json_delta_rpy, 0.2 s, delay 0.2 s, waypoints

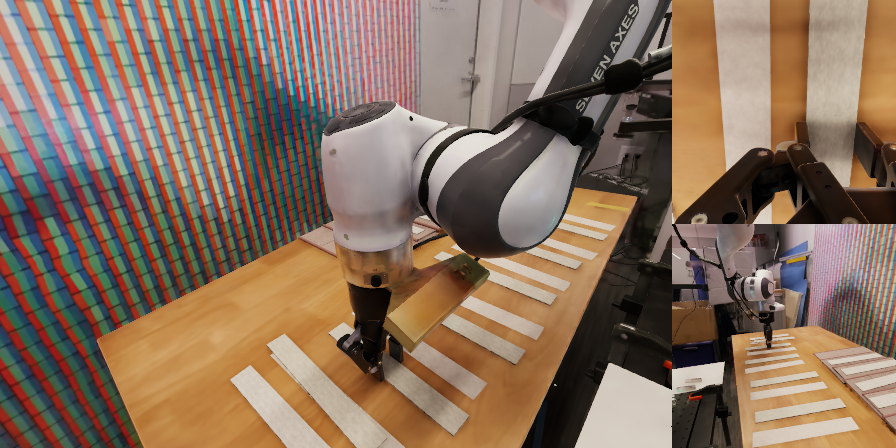R 416 427 14, -1 -7 -100, 0 100 -7, 33. Camera 187 673 396, 71 -56 -43, -65 -76 -9

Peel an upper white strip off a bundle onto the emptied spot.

{"arm": {"position": {"x": -0.4, "y": 0.4, "z": 0.3}, "rotation": {"roll": 0.0, "pitch": 0.1, "yaw": 0.0}, "grip": 0.59}}
